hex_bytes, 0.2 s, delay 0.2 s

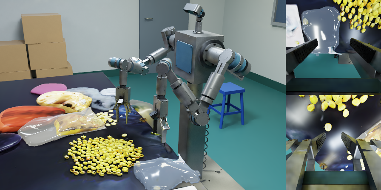R -127 786 1686, -4 100 -6, -96 -2 29, 50. L 79 710 1320, -2 100 0, -36 -1 93, 93. Camera 870, 0 34 94, 100 0 0

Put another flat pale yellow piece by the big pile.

64F9C485780C7AA8A073380080080080080080000A
